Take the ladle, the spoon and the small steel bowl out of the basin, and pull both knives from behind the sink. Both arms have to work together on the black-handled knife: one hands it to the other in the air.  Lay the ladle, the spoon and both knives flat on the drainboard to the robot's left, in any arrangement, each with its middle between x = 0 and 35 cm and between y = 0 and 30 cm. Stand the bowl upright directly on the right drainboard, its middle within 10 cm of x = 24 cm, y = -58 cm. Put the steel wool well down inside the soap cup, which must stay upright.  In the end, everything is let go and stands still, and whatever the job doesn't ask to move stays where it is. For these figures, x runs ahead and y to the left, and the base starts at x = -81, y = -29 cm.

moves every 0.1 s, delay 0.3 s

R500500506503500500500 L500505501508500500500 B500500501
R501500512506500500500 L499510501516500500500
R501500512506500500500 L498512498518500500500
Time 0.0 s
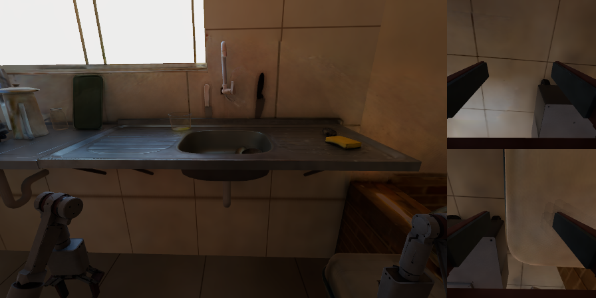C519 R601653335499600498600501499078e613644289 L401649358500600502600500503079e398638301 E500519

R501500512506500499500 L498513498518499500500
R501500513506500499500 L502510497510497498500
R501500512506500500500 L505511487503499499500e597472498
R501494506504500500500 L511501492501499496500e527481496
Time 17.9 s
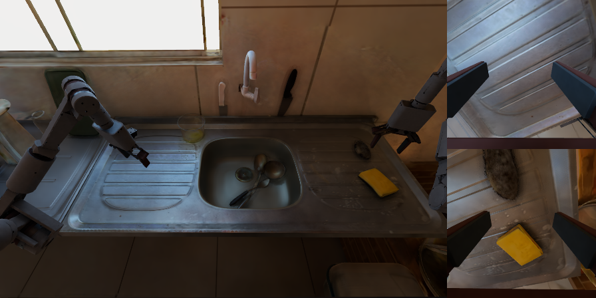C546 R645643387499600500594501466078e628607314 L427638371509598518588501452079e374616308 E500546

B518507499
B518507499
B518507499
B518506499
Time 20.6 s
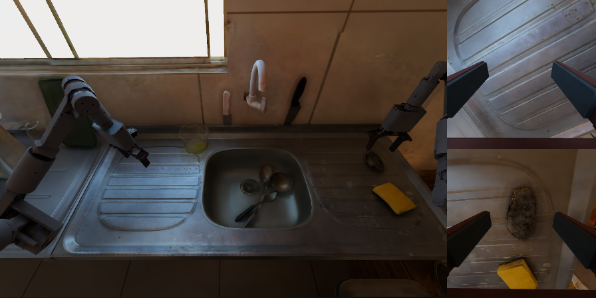C546 R647652393499600500600501495078e629604314 L427639370509598518588501452079e373616308 E500546

R500512500
R500512499e494505499
R499511499e493505500
R497508500
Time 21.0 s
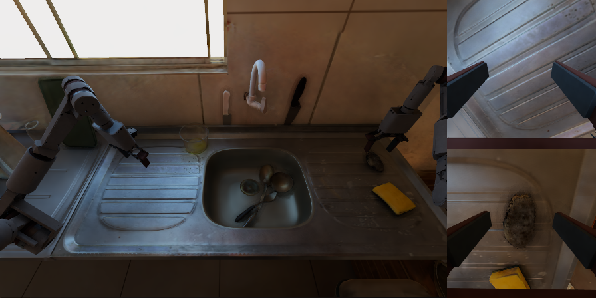C546 R647655394499600500600501498078e629605314 L427639370509598518588501452079e373616308 E500546

R499505500
R500504500
R500502500500500500460
R500500500500500500460
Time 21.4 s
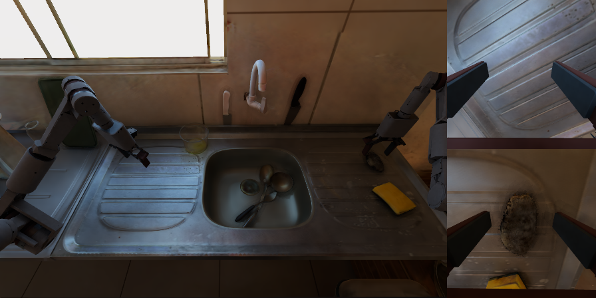C546 R647659394500600500600500498078e627606314 L427639370509598518588501452079e373616308 E500546

R500500500500500500460
R500500500500500500460
R499499500500500500460
R500500500500500500460
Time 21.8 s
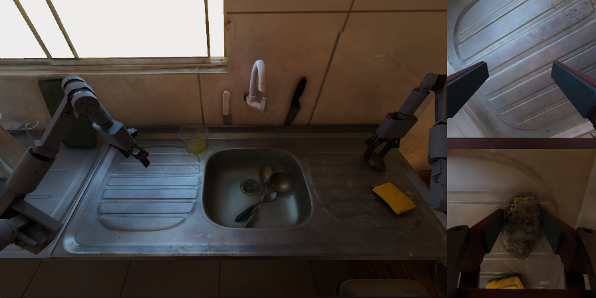C546 R647660394500600500600500498041e627607314 L427639370509598518588501452079e373616308 E500546

R500500500500500500460
R500493500
R500488500
R500486501
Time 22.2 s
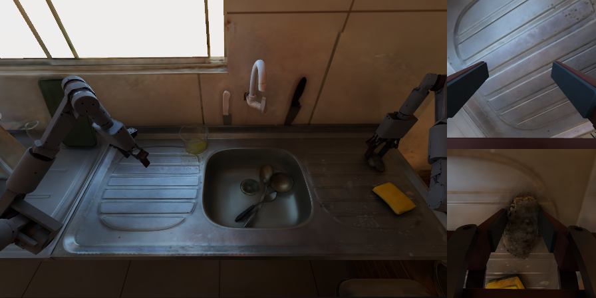C546 R647660394500600500600500498041e627607314 L427639370509598518588501452079e373616308 E500546

R500486501
R500486500
R501485500
R501491501
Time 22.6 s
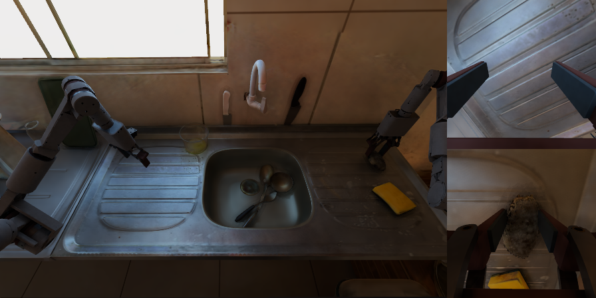C546 R646656394499600500600501498041e627605315 L427639370509598518588501452079e373616308 E500546

R500498501
hold
hold
R496499502500500499490e497501501
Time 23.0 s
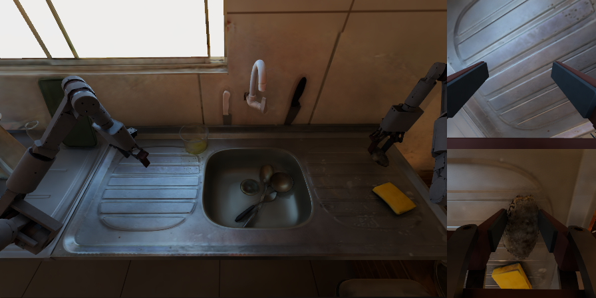C546 R646652394499600500600501498041e627604315 L427639370509598518588501452079e373616308 E500546

R486499508502501496490e490506501
R469498516506501493490e479514500
R451496522509500490490e469520498
R432494523512499490490e461524496
R413490522516498491490e454528493
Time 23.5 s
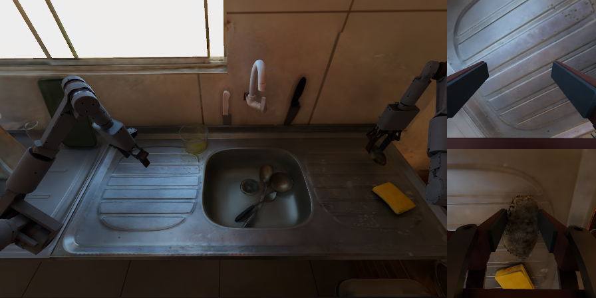C546 R641651397505600504600495496041e622607315 L427639370509598518588501452079e373616308 E500546

R395485518519497493490e450528489
R381480509521495497490e447527485
R374475496521494502490e447526481
R371469484521493506490e448523479
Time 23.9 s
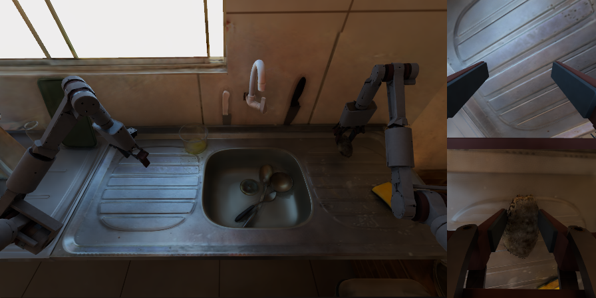C546 R612647406517596523598484494041e607616313 L427639370509598518588501452079e373616308 E500546

R378466474520493509490e452520476
R391464466517493512490e458516477
R411466465514494512490e466511480
R435473470510496509490e474508484
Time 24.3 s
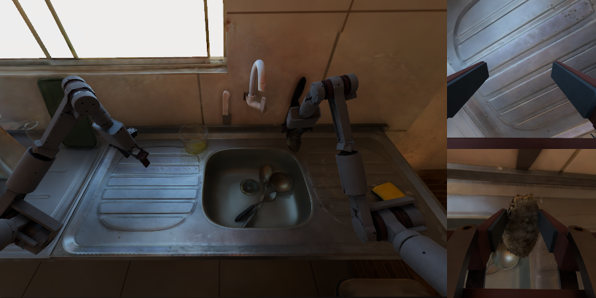C546 R559635403511584554599490496041e586626306 L427639370509598518588501452079e373616308 E500546

R463484481505497505490e485504490
R486493492502498502490e495502496
R498499498
hold
